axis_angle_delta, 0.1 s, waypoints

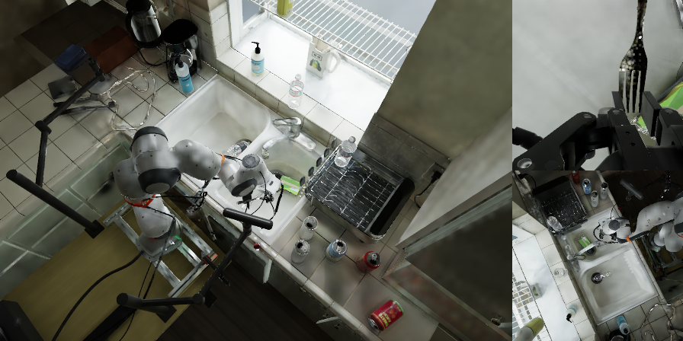R 432 -259 -47, 17 -19 -97, 61 79 -5, 21. Camera -45 -611 1376, 33 31 -89, 68 -73 0

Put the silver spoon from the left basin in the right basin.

position: 2.8 -3.2 -7.5; rotation: -0.50 -0.85 -0.17 2.0; gripper: 0.0
